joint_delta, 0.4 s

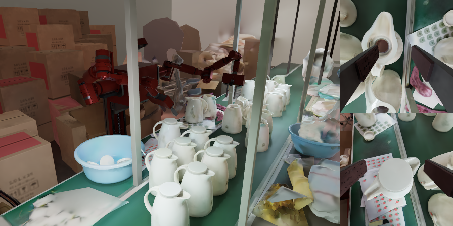R joints 24 72 -19 -103 111 33 -1, 321 -41 273, 12 65 -75, 98 -20 -2, 94. L joints -160 -55 117 -61 -64 119 76, 486 527 260, 0 -29 -96, -100 -3 1, 52. Camera 1133 -1244 794, -53 78 -34, 83 56 0

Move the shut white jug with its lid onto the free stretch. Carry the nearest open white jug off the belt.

R481509506512501507468500 L495498501513500496523498
